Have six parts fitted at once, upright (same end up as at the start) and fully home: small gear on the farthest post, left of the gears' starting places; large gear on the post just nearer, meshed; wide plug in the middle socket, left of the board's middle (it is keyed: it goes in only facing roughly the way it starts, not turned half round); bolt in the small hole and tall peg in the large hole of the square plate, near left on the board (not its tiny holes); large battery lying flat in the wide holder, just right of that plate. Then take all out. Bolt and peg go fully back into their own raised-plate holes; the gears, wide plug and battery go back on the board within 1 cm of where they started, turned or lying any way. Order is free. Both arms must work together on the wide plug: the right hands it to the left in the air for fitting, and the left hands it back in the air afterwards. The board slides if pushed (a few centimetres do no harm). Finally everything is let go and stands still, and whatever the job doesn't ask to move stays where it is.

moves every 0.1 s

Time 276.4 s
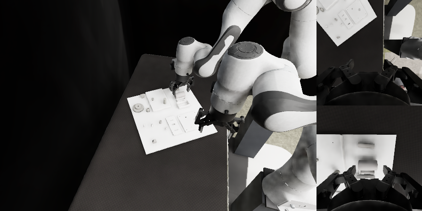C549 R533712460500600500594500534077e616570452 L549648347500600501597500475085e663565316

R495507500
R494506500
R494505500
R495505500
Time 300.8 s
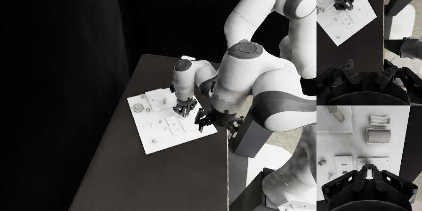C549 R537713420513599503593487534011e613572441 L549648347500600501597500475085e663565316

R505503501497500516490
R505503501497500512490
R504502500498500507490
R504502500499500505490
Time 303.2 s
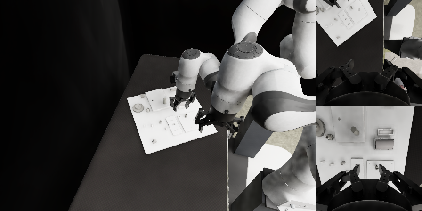C549 R529703424495600501594504533054e620567442 L549648347500600501597500475085e663565316

R479490535499499496500
R477494533499499496500
R474497533499499496500
R472499532498498496500
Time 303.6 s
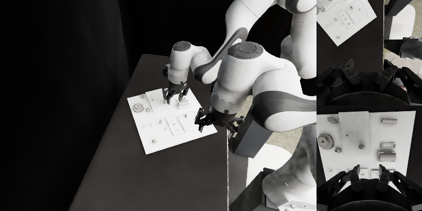C549 R520701434496600502595503532054e616569445 L549648347500600501597500475085e663565316

R472499531498498496500
R474508528498498496500
R478514524498499496500
R483519519498498496500
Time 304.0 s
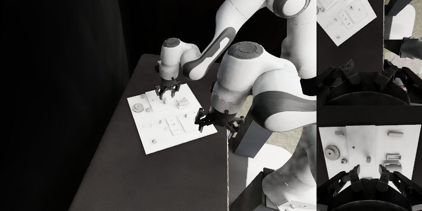C549 R511703442497600502595503532054e610574448 L549648347500600501597500475085e663565316

R489517514498498496500
R496516508498498496500
R501513504498498497500
R504510502498498497500
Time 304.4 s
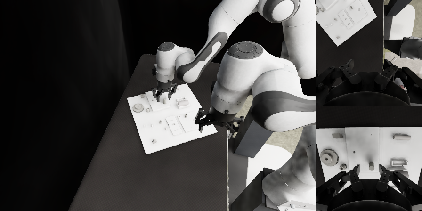C549 R508710444499600501595501532054e605579449 L549648347500600501597500475085e663565316

R505508502498498498500
R505506502
R504505502
R503505502
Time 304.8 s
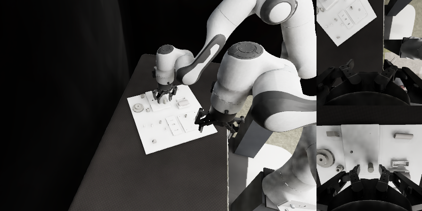C549 R509713444500600501595499532054e603580449 L549648347500600501597500475085e663565316

R503506502
R502503502
R502501502
R502498502
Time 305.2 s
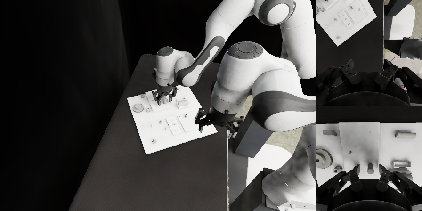C549 R509715444500600501595499533054e602581449 L549648347500600501597500475085e663565316

R502496502
R502496502
R502496502
R502496502
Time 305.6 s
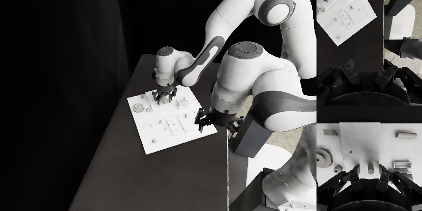C549 R509715444500600501594500534054e602581449 L549648347500600501597500475085e663565316

R503496502
R503496502
R503496501
R503496500
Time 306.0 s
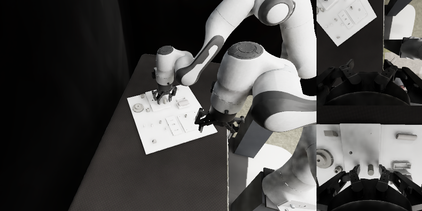C549 R509715445500600500594500534054e602581449 L549648347500600501597500475085e663565316

R504497499
R504498499
R505499499
R504500499
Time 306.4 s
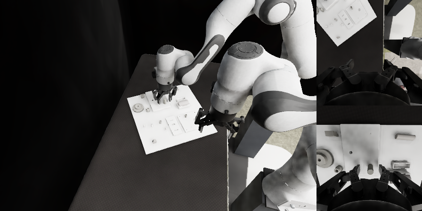C549 R509714445500600500594500534054e603581449 L549648347500600501597500475085e663565316

R503500499
hold
hold
hold
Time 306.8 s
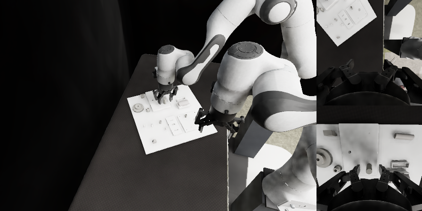C549 R510714445500600500594500534054e603580449 L549648347500600501597500475085e663565316

hold
R499500499500501500460
R499500499500500500460
R499500499500500500460
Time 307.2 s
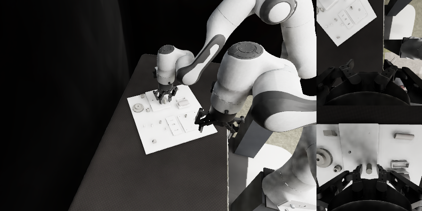C549 R510714445500600500594500534036e603580449 L549648347500600501597500475085e663565316

R498500499500500500460
R498500499500500500469
R498500499500500500478
R499495500500501500485
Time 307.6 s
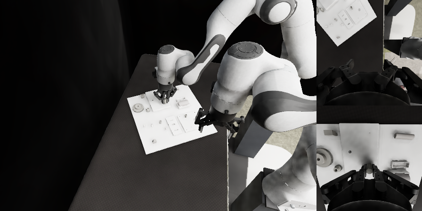C549 R510714444500600500594500534015e604580449 L549648347500600501597500475085e663565316

R500489500500501500485
R500480500501501499485
R500471500
R508463494501500497490
R517459488501501495490
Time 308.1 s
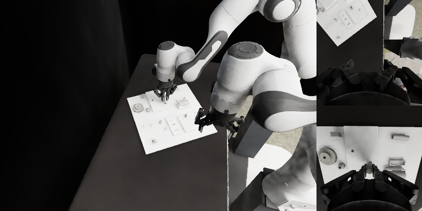C549 R510707444500600500594500535015e606577449 L549648347500600501597500475085e663565316

R529469480501501493490
R539481474502501493490
R547493471502501492490
R540499479502502494490
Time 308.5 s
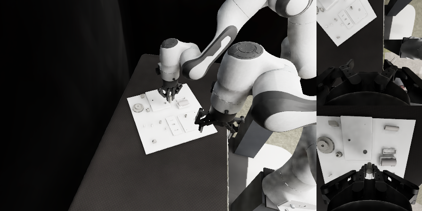C549 R516701437505600500593496535015e612573446 L549648347500600501597500475085e663565316

R540500480502502494490
R540499481502502494490
R543498478503502493490
R536497482502502494490
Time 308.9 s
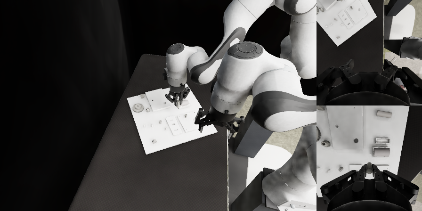C549 R528702429510599502593490535015e616570444 L549648347500600501597500475085e663565316

R537496481502502494490
R539496480502502494490
R540496480503502494490
R536496482503502495490
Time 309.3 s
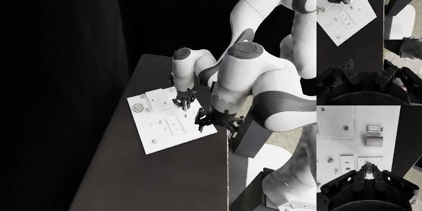C549 R536702423514599502593486535015e619568442 L549648347500600501597500475085e663565316

R530502486502502496490
R524506490502502496490
R519510494502502497490
R514511496502502497490
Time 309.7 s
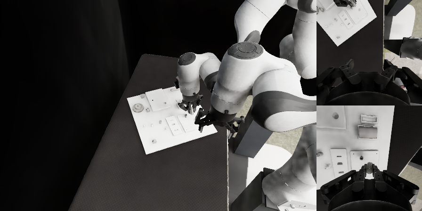C549 R544704418518598504592482535015e621567441 L549648347500600501597500475085e663565316

R511510496501502498490
R507510496
R506511496
R505511495501502499490
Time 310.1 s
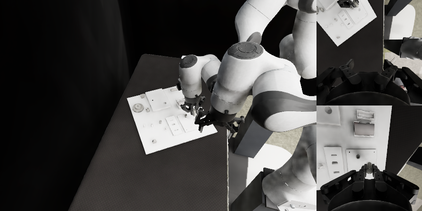C549 R547705418520598504592480535015e622567440 L549648347500600501597500475085e663565316

R504512495
R502512495
R500510496
R499509497
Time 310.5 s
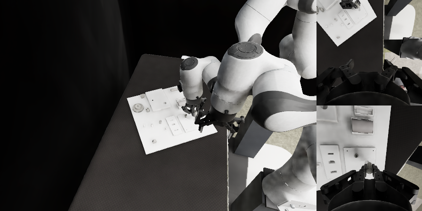C549 R549707417521598505592479534015e621567440 L549648347500600501597500475085e663565316

R498507498
R498506499
R498506499
R498506499
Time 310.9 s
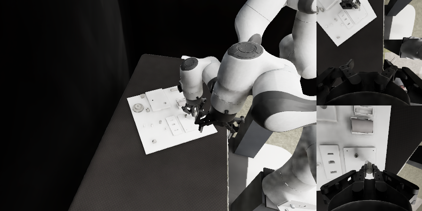C549 R548707416520598504592479534015e621567440 L549648347500600501597500475085e663565316

R498506499
R498505499
R498503500
hold
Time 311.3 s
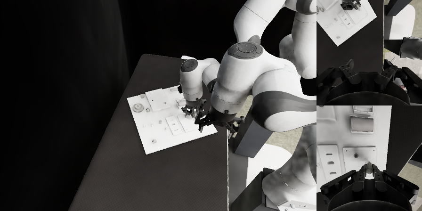C549 R549709416521598504592479533015e620568440 L549648347500600501597500475085e663565316

R498499500
R498498501
R498498501
R498498501
R498498500
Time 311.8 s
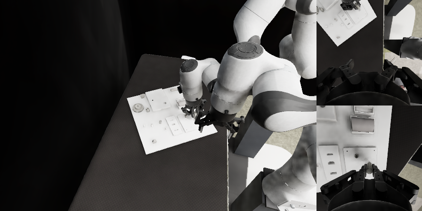C549 R548709416520598504592479533015e620568440 L549648347500600501597500475085e663565316

hold
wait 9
R502503500
R501505500
R501507499
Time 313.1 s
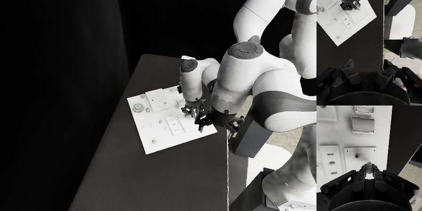C549 R548709416520598505592479533015e619568440 L549648347500600501597500475085e663565316

R500508500
R499509500
R498508500
R497508499
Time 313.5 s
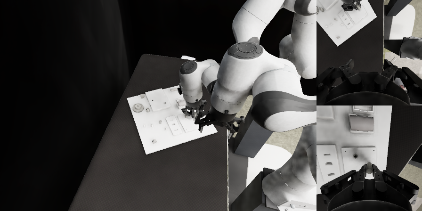C549 R549710416522598505592478533015e618568439 L549648347500600501597500475085e663565316

R496507499
R494507499
R493507499
R492506498
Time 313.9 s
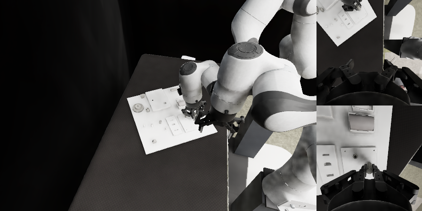C549 R549711416522597505592477533015e618569439 L549648347500600501597500475085e663565316

R492506498
R493506498
R494505499
R494504499
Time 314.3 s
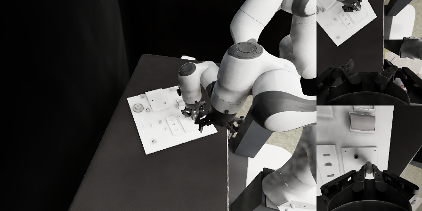C549 R548712416522597505592477533015e617570439 L549648347500600501597500475085e663565316

R494504499
R494503499
R495503500
R497503500
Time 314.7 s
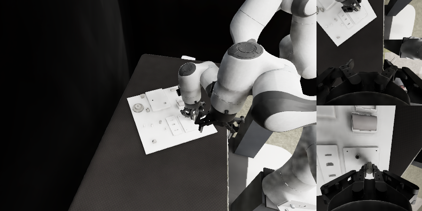C549 R547712416521598505592479533015e616570439 L549648347500600501597500475085e663565316

R498503500
R498502500
hold
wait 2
R500501500498500504490
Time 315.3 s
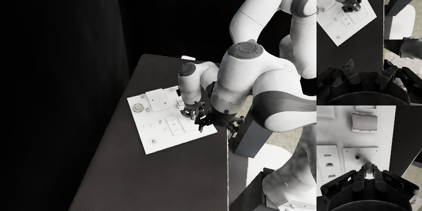C549 R548713416521598505592479533015e616570439 L549648347500600501597500475085e663565316

R501501500497500508490
R502501501496500512490
R503500501496500514490
R503501501495500515490
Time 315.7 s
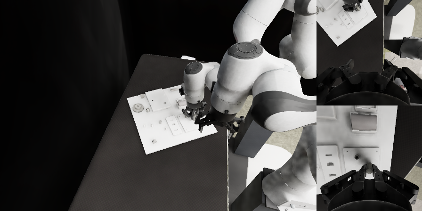C549 R548713416512599503594488533015e619568440 L549648347500600501597500475085e663565316

R504501501495500515490
R504502501496500512490
R504502501497500509490
R504503501498499505490
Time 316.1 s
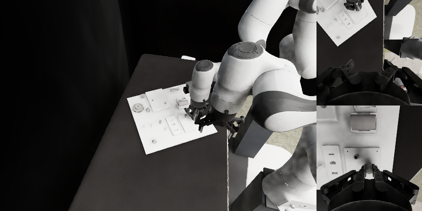C549 R549714416501600499594499533015e622566440 L549648347500600501597500475085e663565316

R503504501499499503490
R503504501
R503504500
R503504500
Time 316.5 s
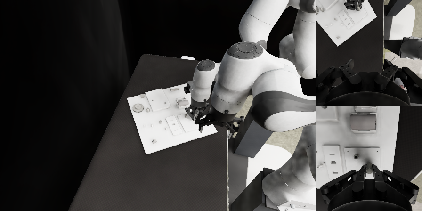C549 R549714416499600499594501533015e622566440 L549648347500600501597500475085e663565316

R503504500
R503504500
R503504500
R503504500
R503504501
R502502500500500501514 L495504507500496500464
R500499500500500501514 L489509513500492500464
R500491500500500500514 L480515523500486500466
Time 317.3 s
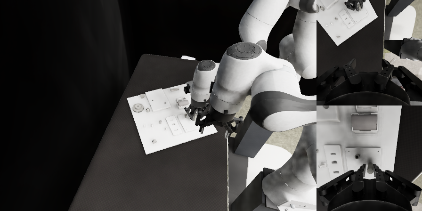C549 R548714416498600498594502533026e622566440 L548650348500600501598500478069e662564317

R503483501500500499506 L473520532500482500475
R504482502 L475518529500485500484
R506473502 L473519530500484499492
R508464502 L470519531500482499500
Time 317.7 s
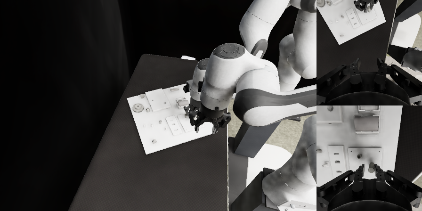C549 R547712416497600499594503533029e624565440 L542655356500600500600500493049e653560321

R508459502 L469518531501481500500
R504458514501496499500 L467520534501480500500
R500461526501492500500 L466521536501479500500
R498467533501491499500 L467520534501480499500
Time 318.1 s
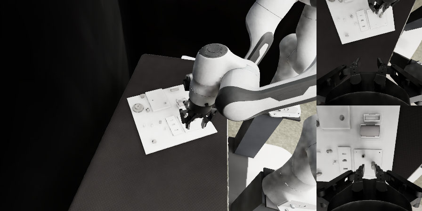C549 R544702418495600499593505536029e630562441 L535661365499600500599501512048e641557326

R499476542502488499500 L467521535501480499500
R498483546503484499500 L465522536501479499500
R499488544503483499500 L467522535501480500500
R498489545503482499500 L466523536501479500500
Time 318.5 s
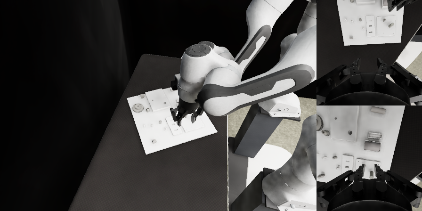C549 R541699430492600500588506548029e632561444 L527667374500600501595500531048e628556330

R496489546504481500500 L465523536500479500500
R495489544504481501500 L466522533500480500500
R494489545504481502500 L464522534499480500500
R493489545504480502500 L463523535499480500500
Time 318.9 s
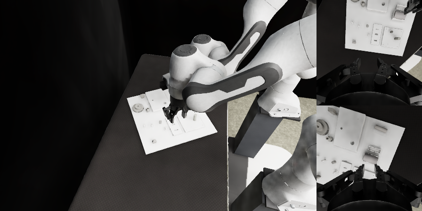C549 R537697442490599502578507562029e632561446 L520673383500600501587499549048e615558334

R493490543504481502500 L465522533500481500500
R492490544504481502500 L464524535500481500500
R491491544503480502500 L464525536500480500500
R492492542503481502500 L466524536500481501500
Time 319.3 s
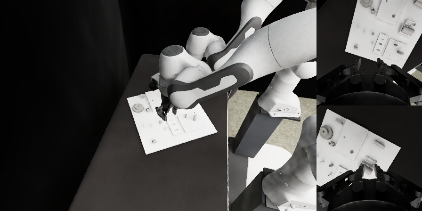C549 R533694455485599504566507575029e632561449 L512679392501600500576499564048e602561338

R491493543503481502500 L466524538500480501500
R489495543503481502500 L465525539500480501500
R489496539502482502500 L466523537500481501500
R488497540502481502500 L464525537499480501500
